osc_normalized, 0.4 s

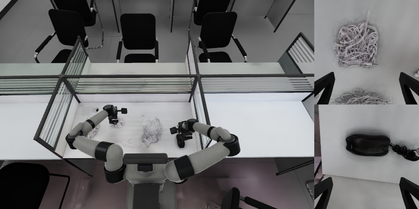R 305 -251 152, 0 1 -100, 99 16 0, 89. L 460 274 114, 0 1 -100, -98 -19 0, 89. Camera -199 -37 1302, 55 -2 -83, -2 -100 1

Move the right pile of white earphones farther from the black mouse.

done
